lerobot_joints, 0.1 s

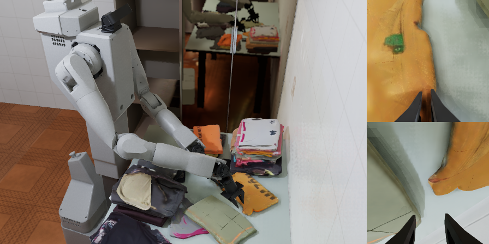R joints -43 -17 46 45 80 18 44, 806 -205 68, 50 -3 -87, 59 74 31, 32. L joints 19 3 -36 -64 -10 33 4, 673 -59 23, 68 -25 -69, -60 -73 -33, 9. Camera 962 -1461 1389, -27 78 -56, 94 33 0
{"right_j1.pos": -43.0, "right_j2.pos": -17.3, "right_j3.pos": 45.8, "right_j4.pos": 44.8, "right_j5.pos": 79.6, "right_j6.pos": 17.6, "right_j7.pos": 43.6, "right_grip.pos": 36, "left_j1.pos": 18.7, "left_j2.pos": 3.3, "left_j3.pos": -35.8, "left_j4.pos": -63.9, "left_j5.pos": -9.6, "left_j6.pos": 33.0, "left_j7.pos": 4.2, "left_grip.pos": 11}

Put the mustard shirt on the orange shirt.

{"right_j1.pos": -43.1, "right_j2.pos": -16.6, "right_j3.pos": 46.0, "right_j4.pos": 43.7, "right_j5.pos": 79.9, "right_j6.pos": 17.2, "right_j7.pos": 42.8, "right_grip.pos": 38, "left_j1.pos": 18.7, "left_j2.pos": 3.3, "left_j3.pos": -35.8, "left_j4.pos": -63.9, "left_j5.pos": -9.6, "left_j6.pos": 33.1, "left_j7.pos": 4.2, "left_grip.pos": 0}
